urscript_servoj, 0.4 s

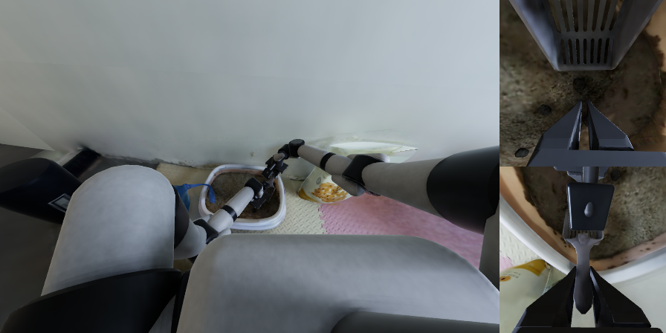R joints -42 11 -45 -52 -53 -25 -69, 571 -86 154, -1 2 -100, 64 77 1, 21. L joints -3 4 -34 -82 -12 66 -20, 460 11 33, 16 -18 -97, -66 -75 3, 9. Torso joints 26. Base. Camera 64 59 753, 69 -1 -72, 0 -100 1
servoj([-0.7305, 0.2005, -0.7841, -0.9094, -0.9270, -0.4392, -1.2002]) # right
rq_move(194) # right
servoj([-0.0591, 0.0736, -0.5945, -1.4263, -0.2154, 1.1462, -0.3479]) # left
rq_move(231) # left
set_torso([0.026])
set_base([0.000, 0.000, 0.0000])

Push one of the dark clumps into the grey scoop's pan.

servoj([-0.7282, 0.2010, -0.7821, -0.9091, -0.9294, -0.4421, -1.1962]) # right
rq_move(255) # right
servoj([-0.0626, 0.0669, -0.5920, -1.4214, -0.2212, 1.1430, -0.3429]) # left
rq_move(232) # left
set_base([0.000, 0.000, -0.0001])
